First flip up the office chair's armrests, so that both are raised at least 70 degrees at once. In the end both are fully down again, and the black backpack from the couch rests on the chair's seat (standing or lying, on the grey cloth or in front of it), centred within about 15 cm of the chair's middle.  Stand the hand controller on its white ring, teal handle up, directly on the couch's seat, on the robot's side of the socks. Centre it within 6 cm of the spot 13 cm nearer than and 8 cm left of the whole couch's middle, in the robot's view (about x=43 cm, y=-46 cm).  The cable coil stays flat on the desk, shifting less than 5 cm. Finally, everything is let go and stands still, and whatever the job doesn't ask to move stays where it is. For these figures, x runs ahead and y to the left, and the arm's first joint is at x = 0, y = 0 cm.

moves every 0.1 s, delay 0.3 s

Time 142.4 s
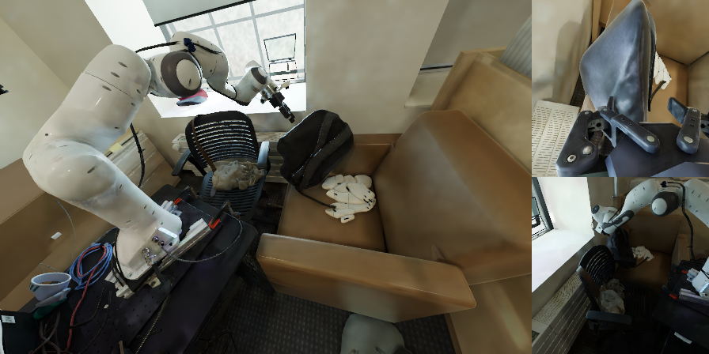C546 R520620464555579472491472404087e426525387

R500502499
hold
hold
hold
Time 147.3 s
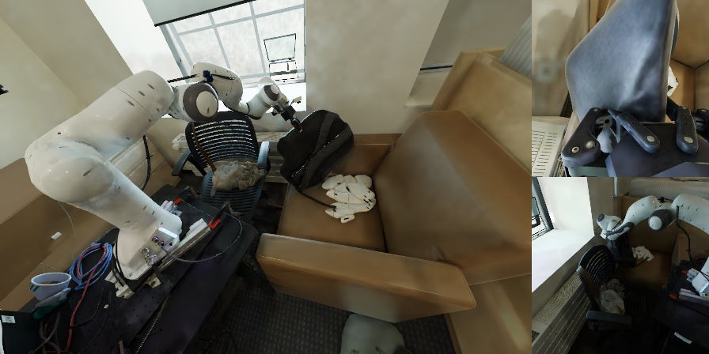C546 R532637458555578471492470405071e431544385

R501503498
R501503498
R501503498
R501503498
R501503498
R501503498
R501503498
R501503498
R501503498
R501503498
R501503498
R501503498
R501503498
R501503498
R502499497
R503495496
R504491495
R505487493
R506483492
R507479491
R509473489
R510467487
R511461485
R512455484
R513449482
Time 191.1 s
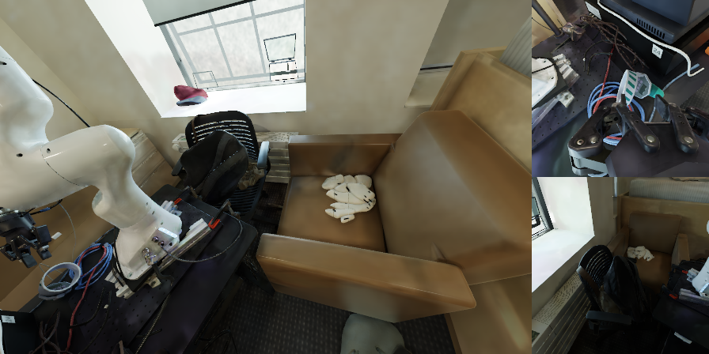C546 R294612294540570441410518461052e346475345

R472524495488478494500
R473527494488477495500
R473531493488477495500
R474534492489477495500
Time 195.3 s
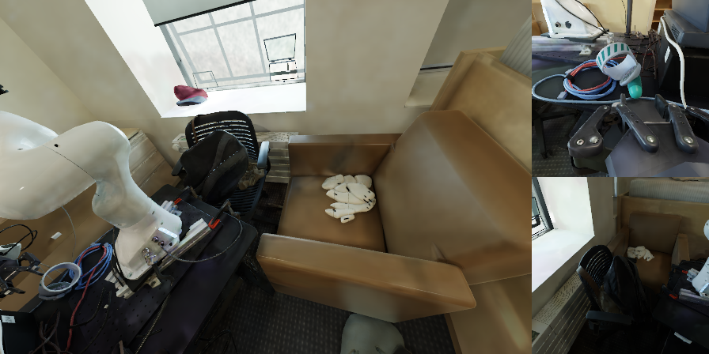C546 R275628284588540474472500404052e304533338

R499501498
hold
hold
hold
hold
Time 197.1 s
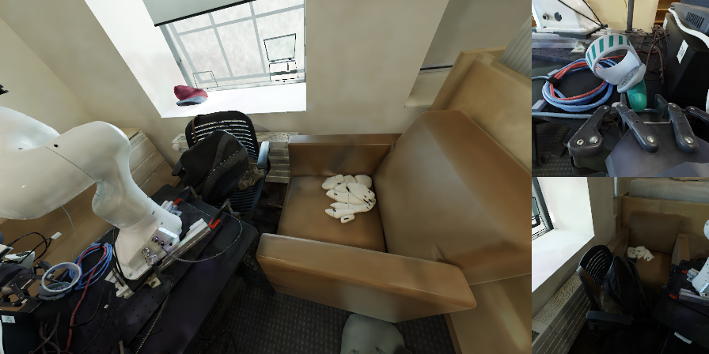C546 R287636278589539475473500404052e305531340

R507504502
R505503503
R502502503
R500501504
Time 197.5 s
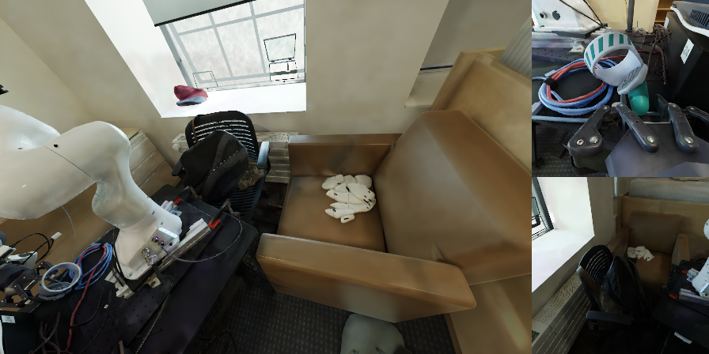C546 R290637278588540475473500404052e306530341

R499501504
R499501503
R500501503
R500501502
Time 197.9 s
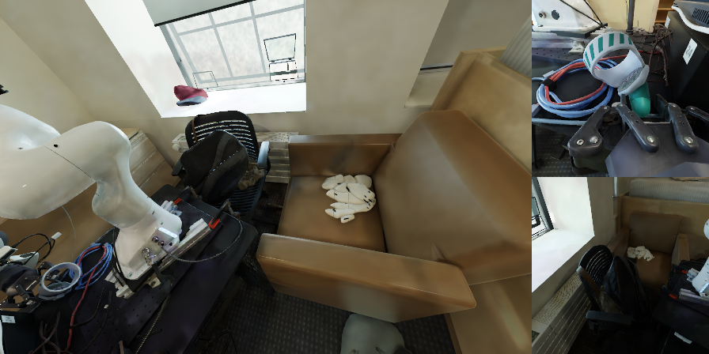C546 R291637278588540476473500404052e306529341

hold
hold
hold
hold
R500500500500500500460
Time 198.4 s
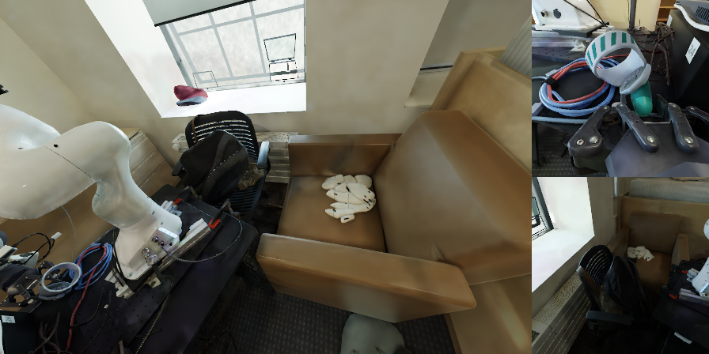C546 R291637279588540477474500403052e306529341

R500500500500500500460
R500500500500500500460
R500500500500500500460
R500500500500500500468
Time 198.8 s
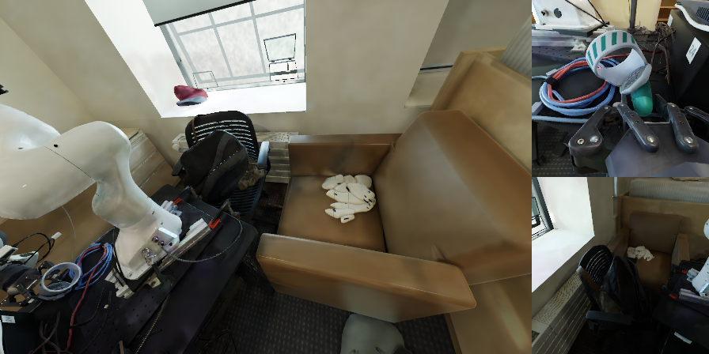C546 R291637279588541477475500403045e306529341

R500500500500500500468
R500500500500500500468
hold
hold
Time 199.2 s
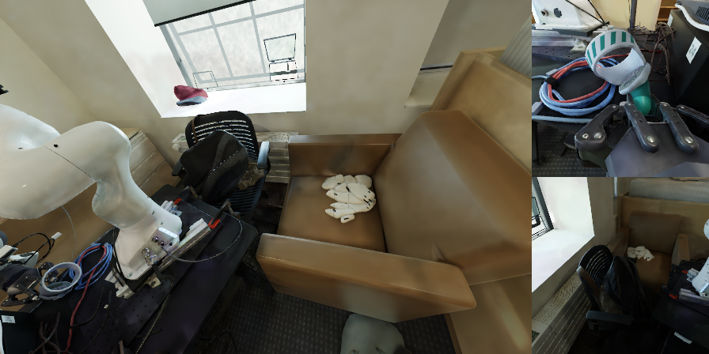C546 R291638279588541477475500403032e306529341

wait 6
R498491501
R495482503
R493468510497498500490
R492454517495497501490
R492443523492496500490
R493438527491496500490
R497452520493497499490
R501469510495499498490
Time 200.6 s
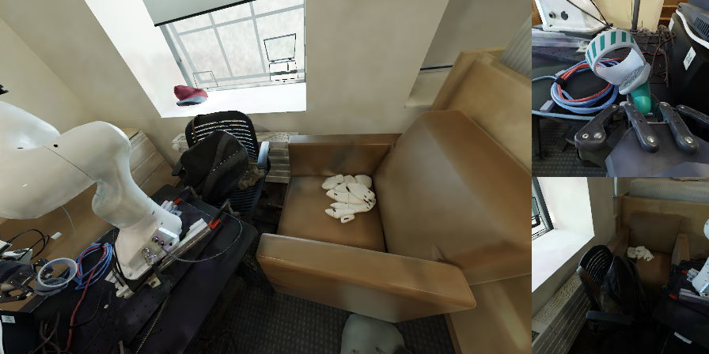C546 R288632282588542478477497403032e307525342

R504483501497500497490
R506490495497500497490
R505491494497500496490
R503491494497501497490
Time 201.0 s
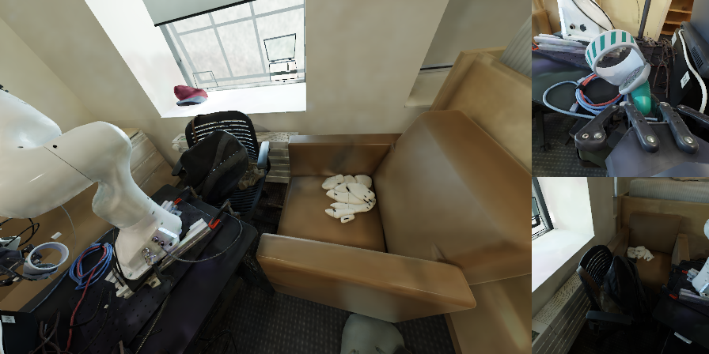C546 R285620289587544479480492402032e310518345

R501491495498501497490
R500494496
R499496498
R498498500
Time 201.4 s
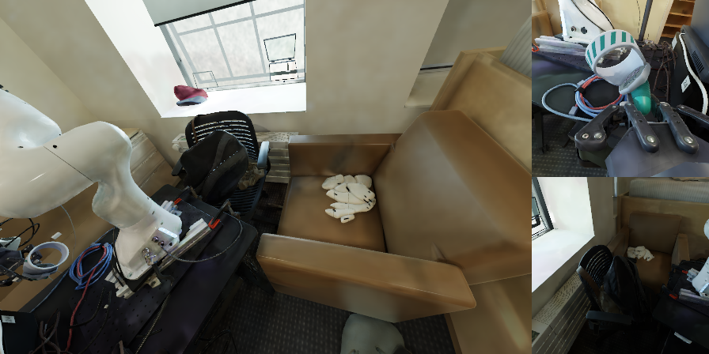C546 R287619288588542479481491402032e310517345

R497499500
R497500500
R498500500
hold
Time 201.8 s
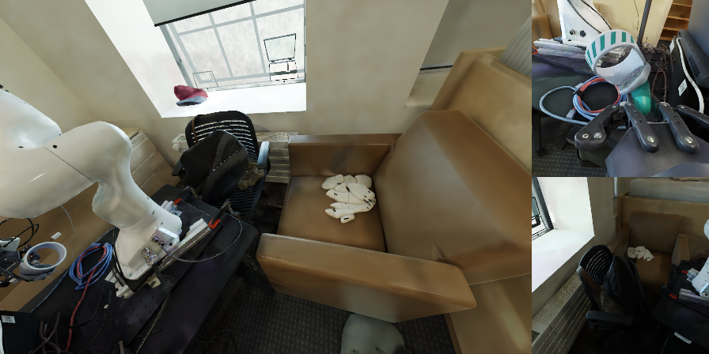C546 R287618287589541478480490402032e310517345

hold
hold
hold
hold
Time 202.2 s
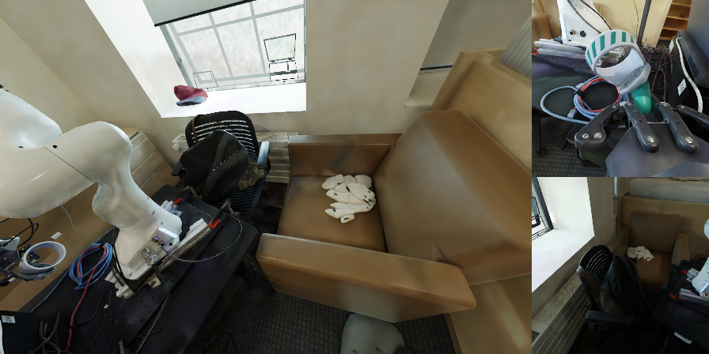C546 R287618288589541478480490403032e310517346

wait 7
R504498514498499501490
R508495528496498501490
R512493542494497502490
R512494541494496503490
R515493546494495504490
R518492547494493505490
R520491550493492505490
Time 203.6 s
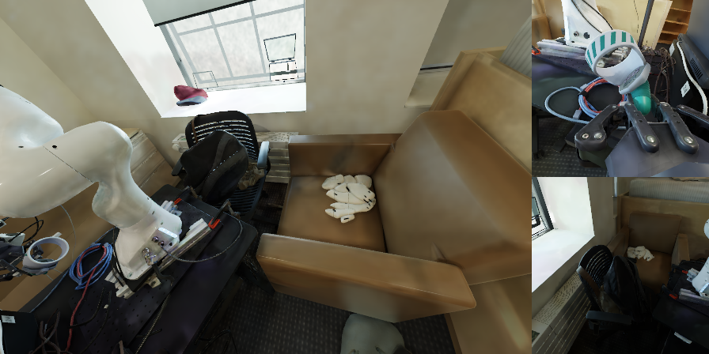C546 R287617293589539476479487403032e311517349

R519492542495492505490
R520491543495492505490
R522490545494492505490
R524489549493491505490
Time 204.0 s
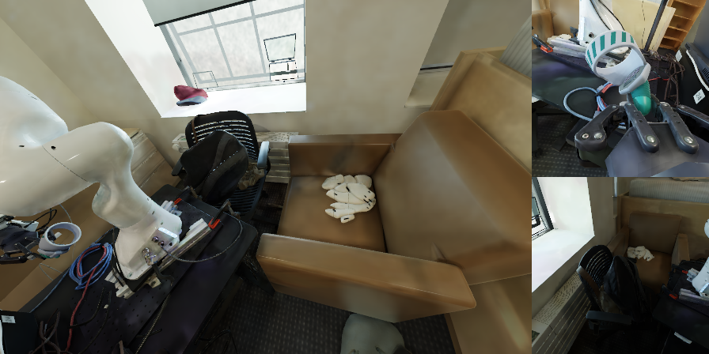C546 R289615303589538474480481404032e315515354

R521491542495492505490
R524490543495493505490
R526488543495492505490
R529486546494491505490
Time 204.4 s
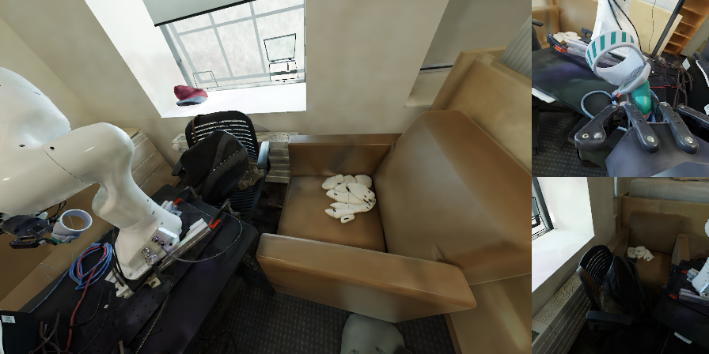C546 R293613316589538475484473405032e319511359

R526488539495492504490
R528486539495492504490
R531485540494492505490
R534484543492491505490
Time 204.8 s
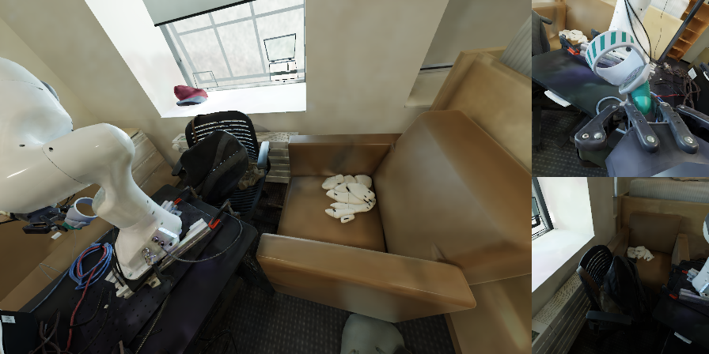C546 R298610327589539475488468406032e324507363

R530485537494492505490
R532484537493491505490
R534483537492491505490
R537482539491490505490
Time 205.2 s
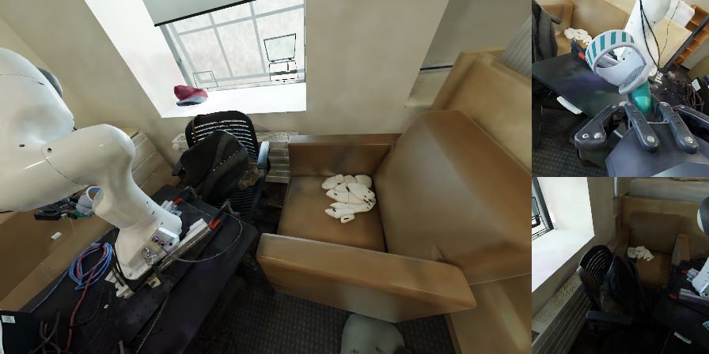C546 R303606337589539475492461408032e330502366

R533484533493491504490
R534483534493491505490
R536482534493490505490
R539480537492490505490
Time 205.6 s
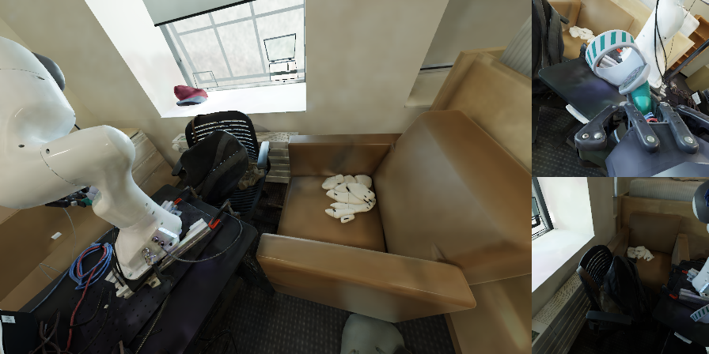C546 R310602346589539476496453412032e337497369

R535483531494491504490
R537482532494491504490
R538481532493491504490
R541479535492490504490
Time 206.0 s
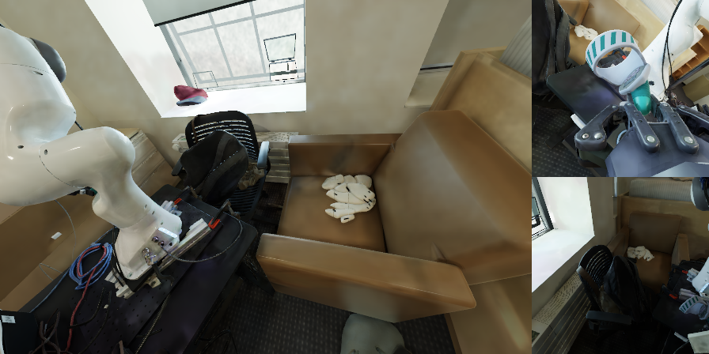C546 R317597355589540476502446416032e343492369

R536482530494491504490
R538482530494491504490
R541482529493491504490
R545481531492490504490
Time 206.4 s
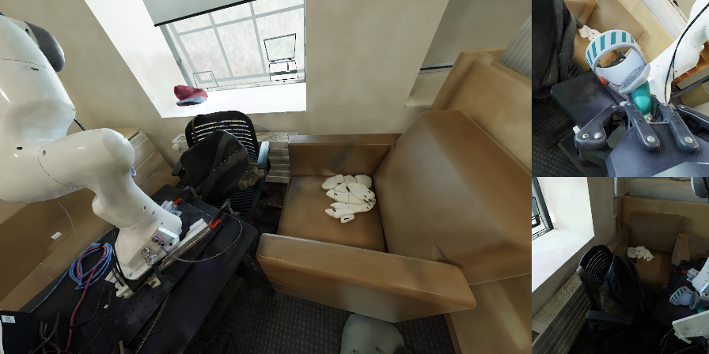C546 R324593362589540477506441420032e349487369

R539484526494491504490
R542484526494491504490
R544485525493490504490
R548485526492490504490
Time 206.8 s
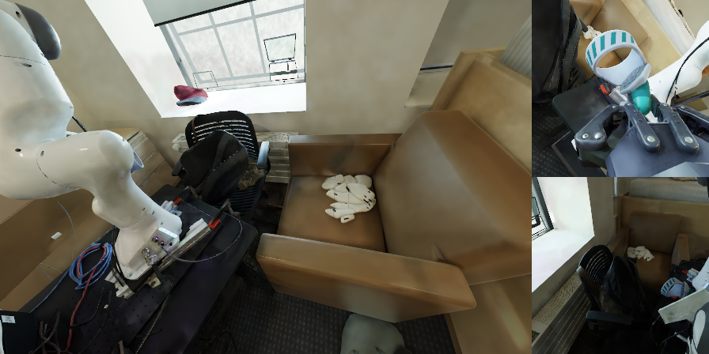C546 R332589370588541477510435425032e355481366

R542489522494491504490
R544490520494491505490
R547491519493490505490
R552491520492489505490
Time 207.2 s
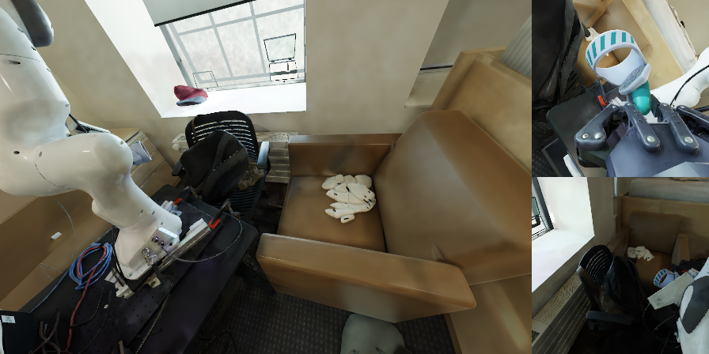C546 R342584376589540477514429431032e361476362

R545492517494490505490
R548493515493490505490
R550493514492489505490
R556493514490488505490
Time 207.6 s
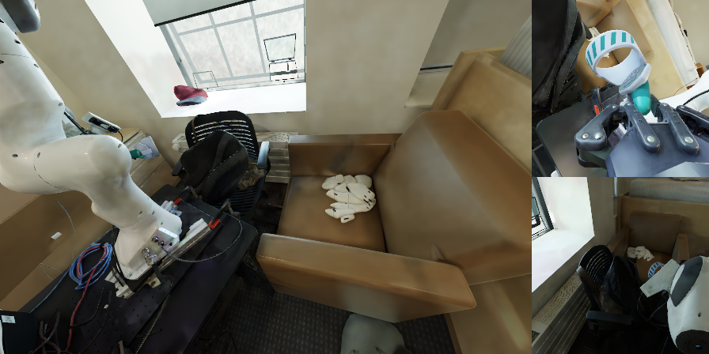C546 R354581382588541477519424438032e366471355

R549494512492489504490
R551495510491489504490
R553496509490489504490
R558496508489488504490
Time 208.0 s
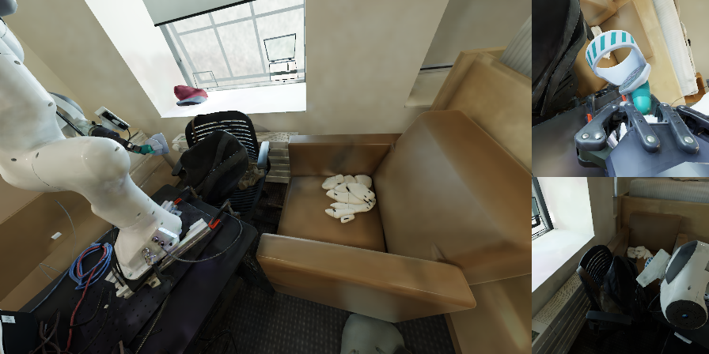C546 R365579385588542478525419446032e369467347

R551496507491490504490
R552497505491490504490
R554498504490489504490
R558499503489489504490
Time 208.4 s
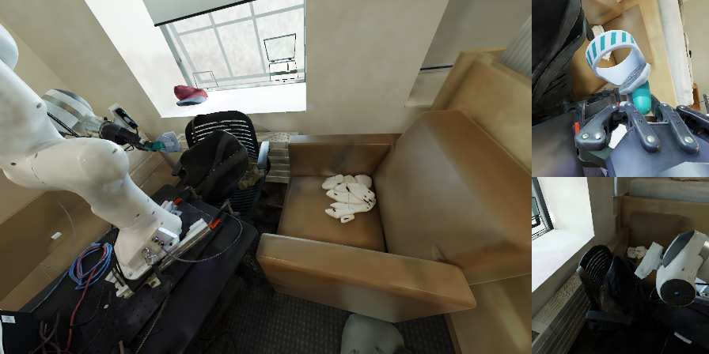C546 R377578386588543479531415456032e370464338

R550499502491490504490
R551499499491490504490
R552500498490489504490
R556501497489489504490
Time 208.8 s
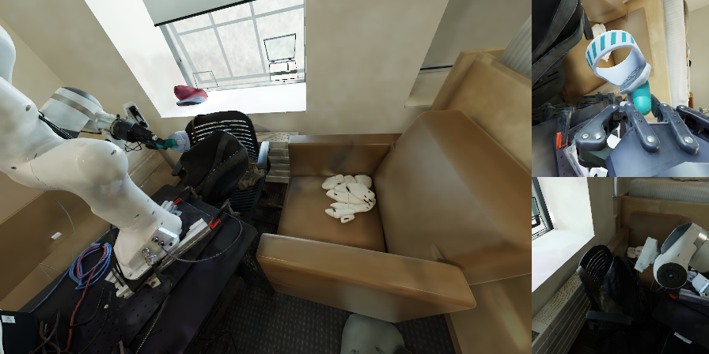C546 R388578387588543479535413465032e370462331

R548501497491490504490
R549502495491490504490
R550503494490490505490
R555504492489489505490
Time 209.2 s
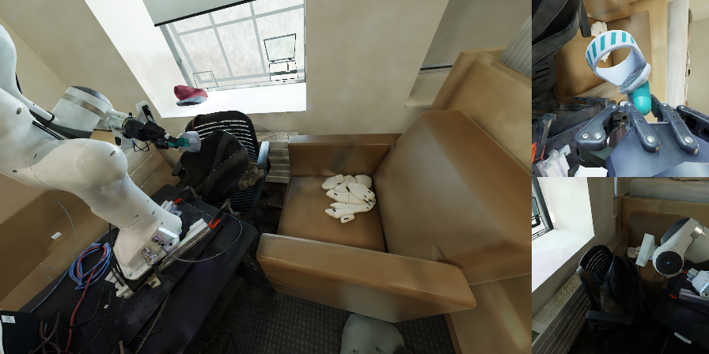C546 R400578386588544480538411475032e371462324

R546504492490491504490
R546505491490491504490
R547507491489490505490
R551509491488489505490
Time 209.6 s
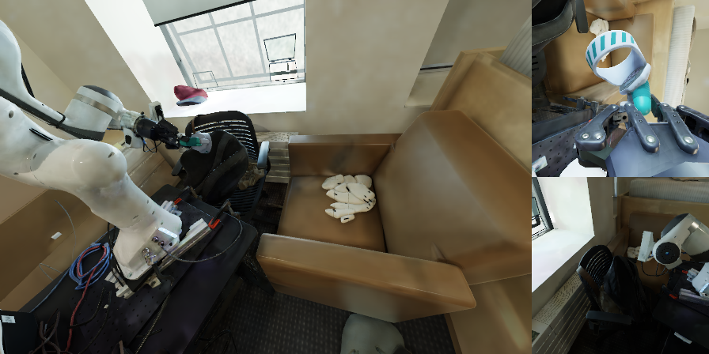C546 R415579385587544481542410486032e372461319

R543508491490491505490
R543510489489491505490
R543512489488490506490
R547514488487489506490
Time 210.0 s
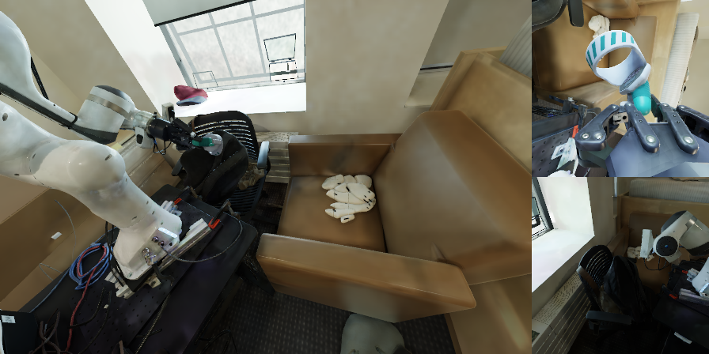C546 R425580383588544481544410494032e372461317

R538514489489491506490
R537516488489491506490
R537519488487490506490
R541523487486490507490
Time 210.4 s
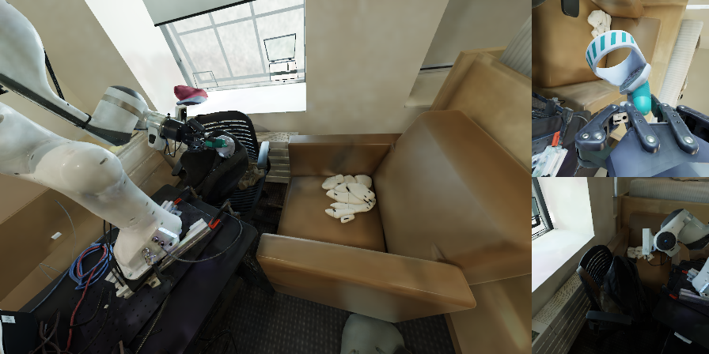C546 R438582381588544482546411504032e374461317

R533523487487492507490
R533526487487492508490
R534528489486491508490
R538530490486490508490
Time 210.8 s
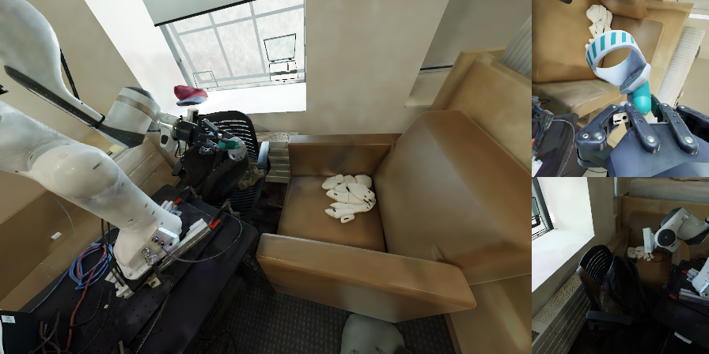C546 R452585378588544482546413515032e377461320

R531528492488492508490
R531531492488493508490
R531533493488493508490
R535536492488492508490
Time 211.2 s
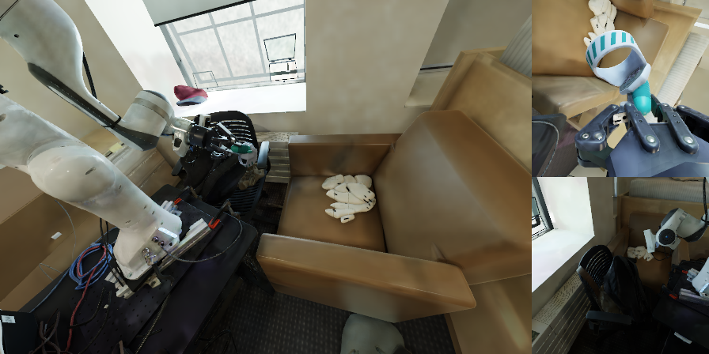C546 R463589375588544483547416526032e383461326

R528533492490493508490
R528536490490494509490
R528538491490493509490
R530541490489493509490
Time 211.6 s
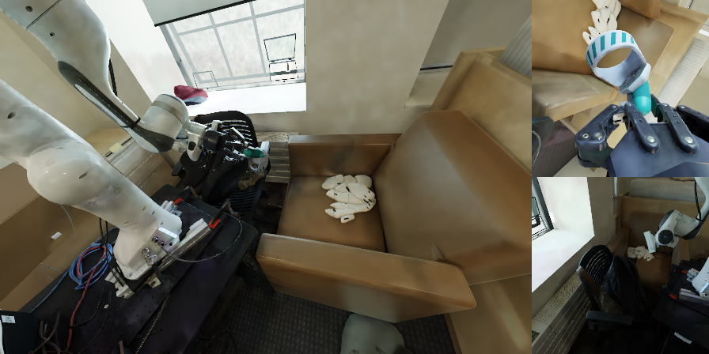C546 R474595373588543483547419534032e391462333

R524537491490494508490
R524540490490494509490
R524542490490493509490
R527545489489492509490
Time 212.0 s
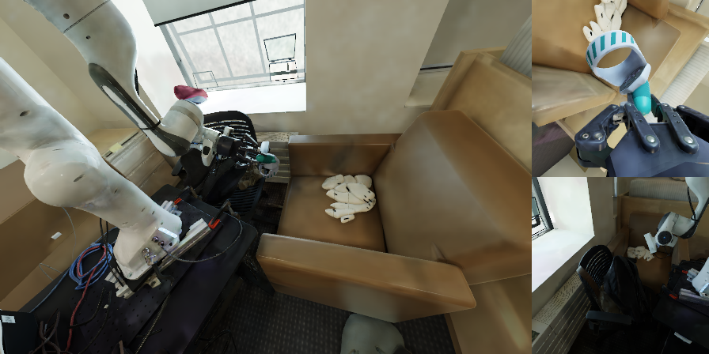C546 R484601371588544482547422541032e400465340

R521540489490494509490
R521542489490494509490
R521544489490493509490
R524547489489492509490
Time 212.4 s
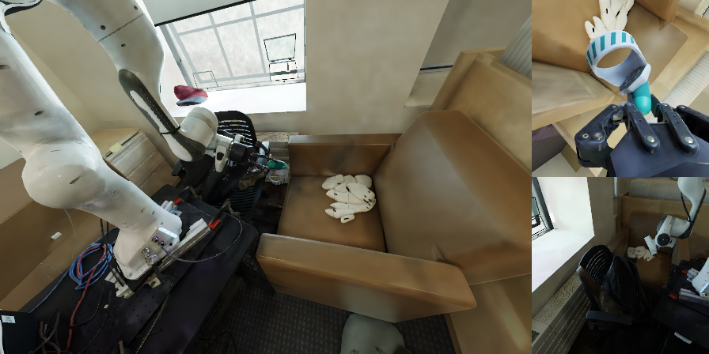C546 R493609369588544482547426548032e410470347

R518542488490494509490
R519544488490494509490
R519546488489493510490
R522548488489493510490
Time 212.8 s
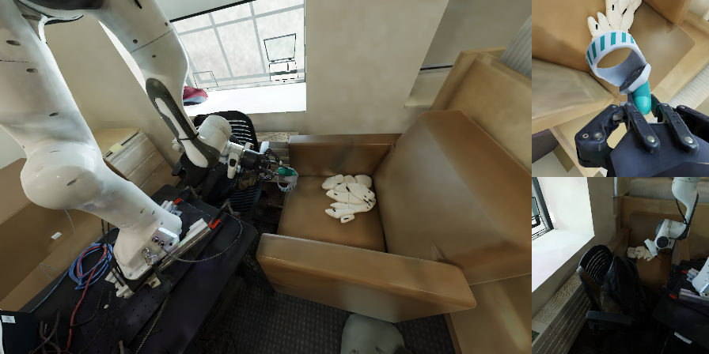C546 R501618366588544482546429554032e419476352

R517542488490494509490
R518544487490494509490
R518546487489493509490
R521549486489493510490
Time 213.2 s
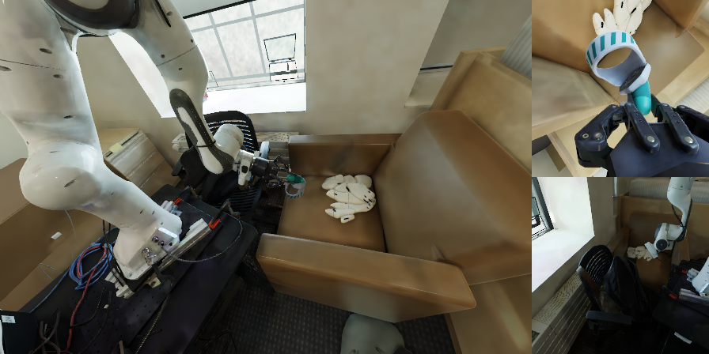C546 R509627364588545482546434559032e427484357

R516542487490494510490
R518544486490494510490
R519544486489493509490
R522547485488493509490e521538509
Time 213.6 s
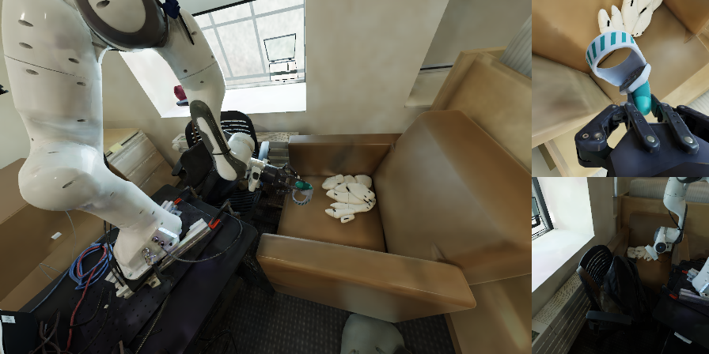C546 R516635363588545482545438564032e434492360

R516542486490493509490e516532508
R516544486489493510490
R517546487489493510490
R519549487488492510490
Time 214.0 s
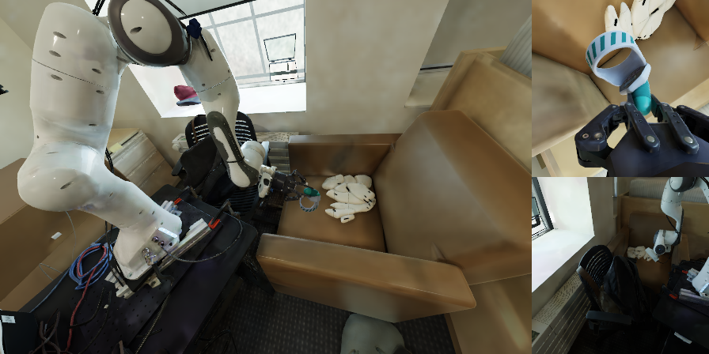C546 R524646360587545481544443569032e440502362

R515542488489493509490
R513547487490494509490e511540508
R511550487490494509490e510544509
R511553488490494509490
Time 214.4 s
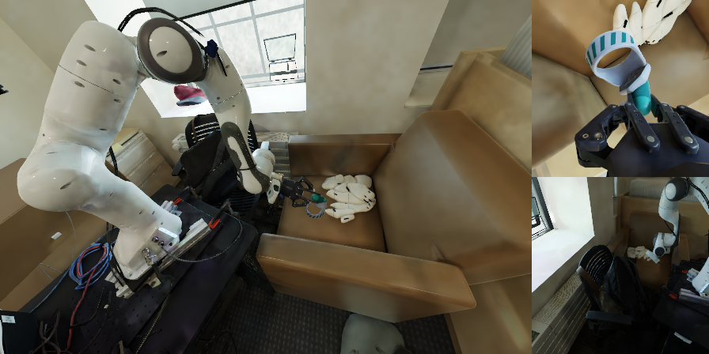C546 R531656358587546481543449574032e445513365

R508547490491494508490
R504545491492495508490
R500540492492495508490e501535508
R498536491493496508490e498531509
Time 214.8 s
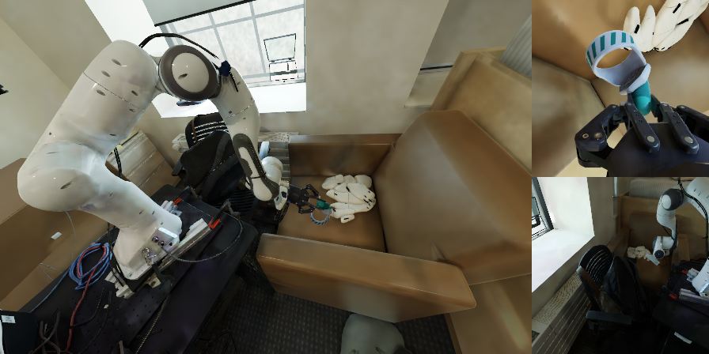C546 R537666356587546481542453578032e448524366

R497531491493496507490
R496527491494497507490
R495524491495499506490
R495521489495499507490
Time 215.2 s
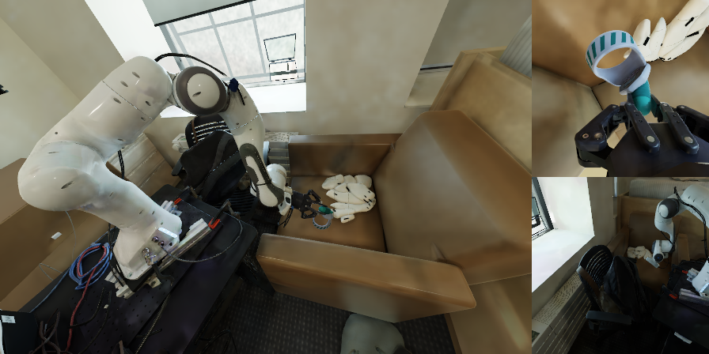C546 R539675356587547482541455580032e449533368

R495519489495499507490e495515507
R494518488495499507490e494515508
R494517488495499506490
R493515490495499506490
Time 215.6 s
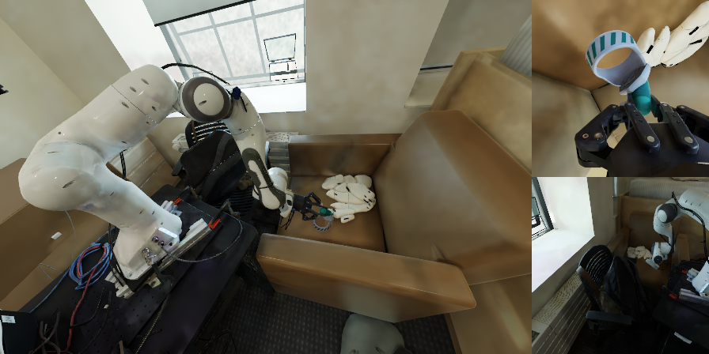C546 R540681357587547483539457581032e448539369

R492513489496500506490
R492511488496500506490
R493508487496500506490
R492507487496500506490
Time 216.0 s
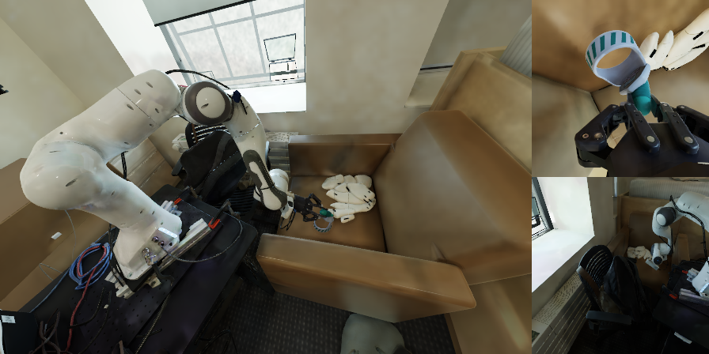C546 R540683357587547483538458582032e447543370

R492507487496500506490
R493506489497500506490
R494504493497500504490
R495502497498500503490
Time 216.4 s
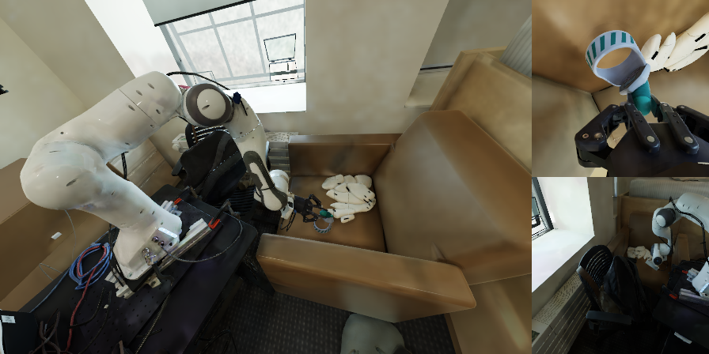C546 R540684356587547483539459582032e447544370

R497500499
R498500500
hold
hold
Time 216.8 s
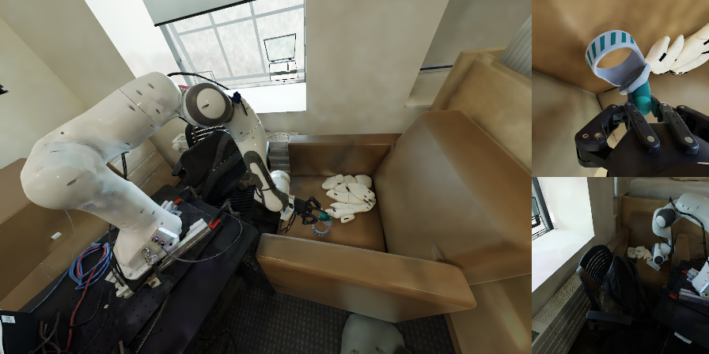C546 R539686354584551482541462583032e447544371

hold
hold
hold
hold
